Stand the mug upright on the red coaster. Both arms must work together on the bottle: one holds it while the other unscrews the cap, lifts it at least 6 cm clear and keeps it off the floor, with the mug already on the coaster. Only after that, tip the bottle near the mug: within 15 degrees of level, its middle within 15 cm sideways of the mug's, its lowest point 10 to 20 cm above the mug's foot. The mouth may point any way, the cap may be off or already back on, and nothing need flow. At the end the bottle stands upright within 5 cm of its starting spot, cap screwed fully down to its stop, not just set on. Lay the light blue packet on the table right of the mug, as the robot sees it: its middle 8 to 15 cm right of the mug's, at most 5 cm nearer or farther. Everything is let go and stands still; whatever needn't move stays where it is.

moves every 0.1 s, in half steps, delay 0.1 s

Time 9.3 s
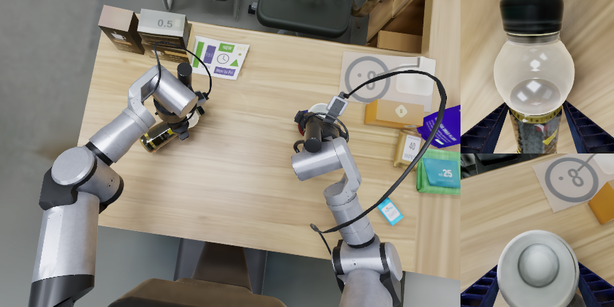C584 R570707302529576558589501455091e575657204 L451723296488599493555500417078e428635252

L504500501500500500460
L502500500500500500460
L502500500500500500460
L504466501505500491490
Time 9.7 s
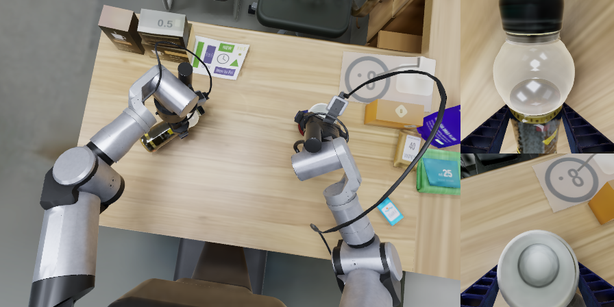C584 R570707302529576558589501455091e575657204 L451723297488599493555501417067e428635252

L506434501512500484490
L524406500523502468490
L551396492529504455490
L564402494534504448490
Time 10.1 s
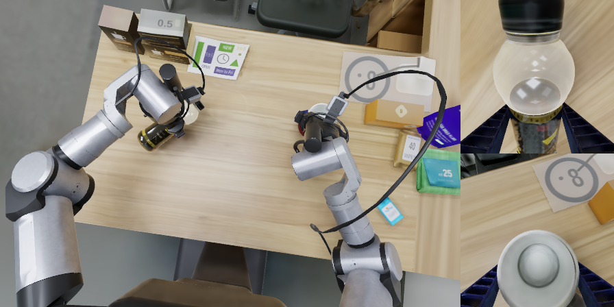C584 R570707302529576558589501455091e575657204 L454709297505600504556501417067e410631249

L574414492538504445490
L591436485536502445490
L609450482536502445490
L624466479534502446490
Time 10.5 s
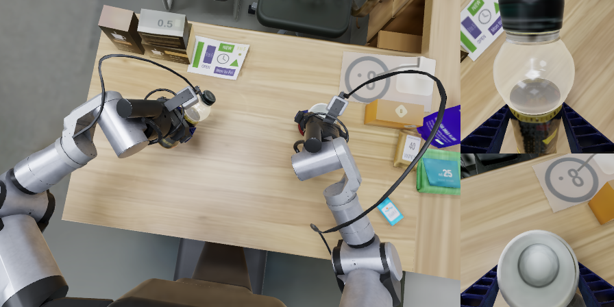C584 R570707302529576558589501455091e575657204 L471693296542586530556501417067e392633238

L630474478534502448490
L638484475537504451490
L636488476539506455490
L630504475542508463490
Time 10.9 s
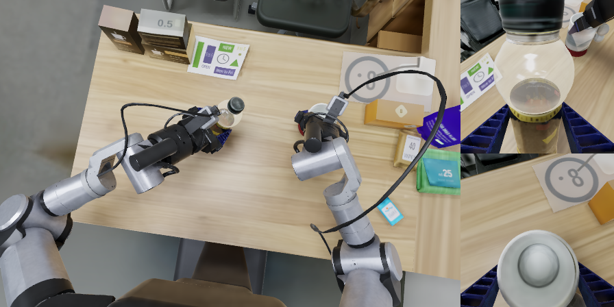C584 R570707302529576558589501455091e575657204 L495688294566558547556504417067e393647228

L622518480545506468490
L596524482537504476490
L575522486528502483490
L536512496515500491490
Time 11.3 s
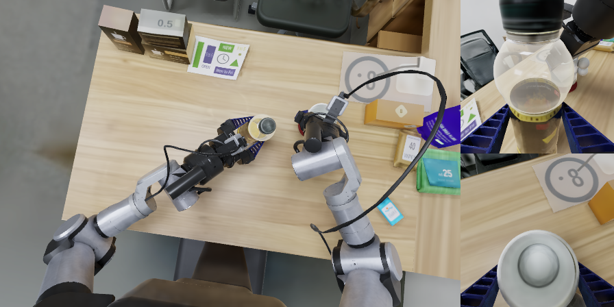C584 R570707302529576558589501455091e575657204 L520688290579523556553518417067e410667213

L510506498
L497500505
hold
hold
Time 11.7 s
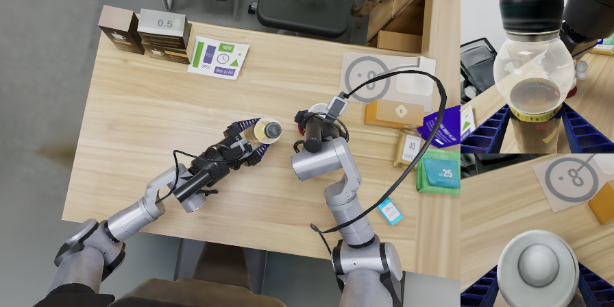C584 R570707302529576558589501455091e575658204 L525690289580516557554521419067e415670210

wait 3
R498508500
R498518500
R498522498
R496522499
R496518501
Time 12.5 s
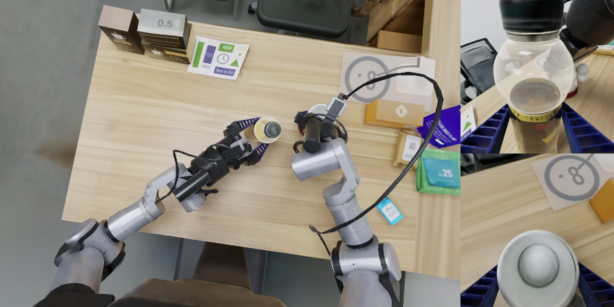C584 R570710302529576558589500455091e575658204 L525690289580516558554521419067e415670210

R494516499
R496510499498500502514
R496506499498500502514
R496502501500500500512
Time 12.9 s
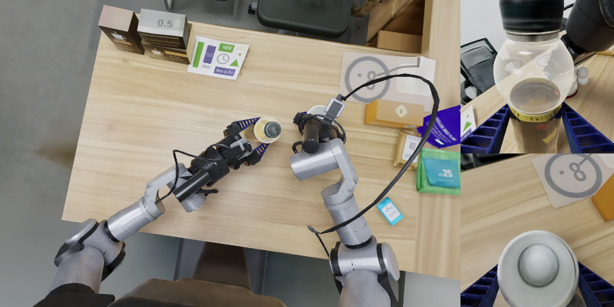C584 R570712302529576558589501455096e574659204 L525690289580516558554521419067e415670210

R496502501
R494504499
R496504499
R498504498
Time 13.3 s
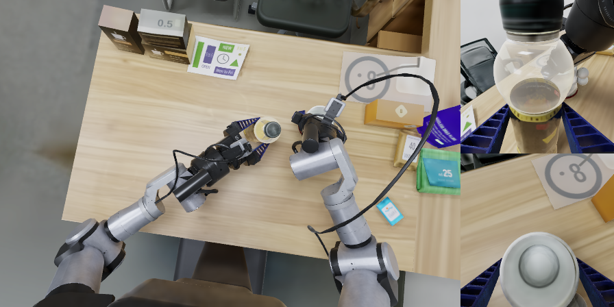C584 R570712302529576558589500455102e574659204 L525690289580516558554521419067e415670210

hold
R491470481
R482440464
R471404462497502507500
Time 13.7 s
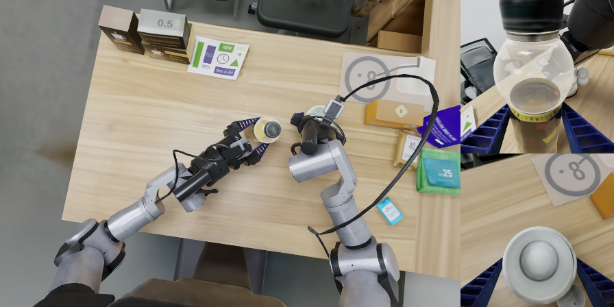C584 R568708299529577557589500455102e574658204 L525690289580516558554521419067e415670210

R463386461492504513500
R458366479487506520500
R455368487482508527500
R452364494481508530500e569338586
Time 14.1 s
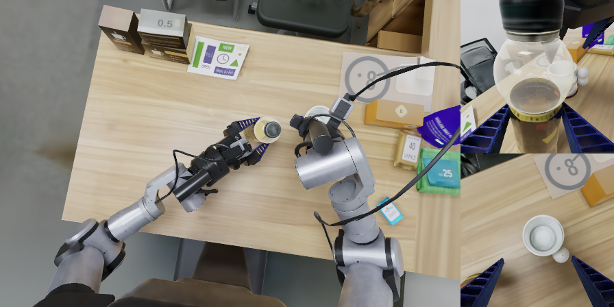C584 R559687291520586548587507451102e576651211 L525690289580516558554521419067e415670210

R468366491479508522500e562324569
R456374489478510524461
R445380487476510528461
R419420479476510528475e482410535
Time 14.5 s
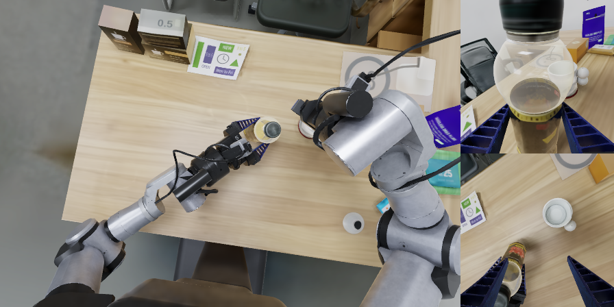C584 R548661287503595531581516444080e584622225 L525690289580516558554521419067e415670210

R402454474478510526494
R409482475481506519500
R428488480486504516500
R464494490493502507500e495482505
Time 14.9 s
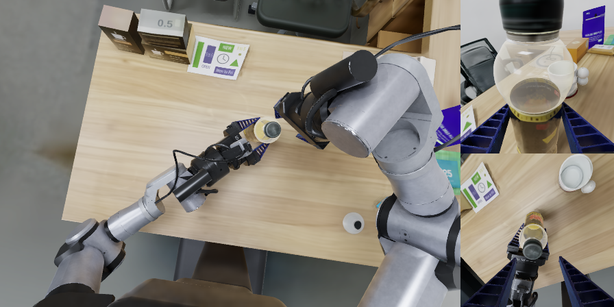C584 R529652282487598517575521437065e578612231 L525690289580516558554521419067e415670210

R489496498e506482499
R507498503
hold
hold
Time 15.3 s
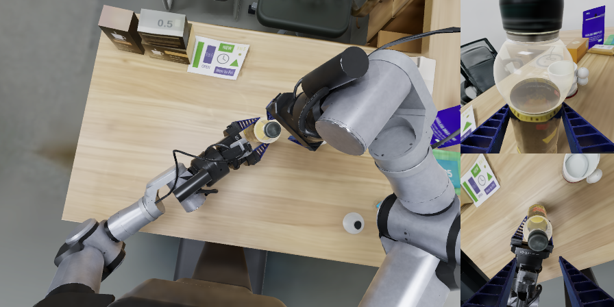C584 R526652281485598515574521436065e577610232 L525690289580516558554521419067e415670210

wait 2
R496520503502502500500
R491542506504502497500
R490556504
R487556504e509500494
R490544504e513486494
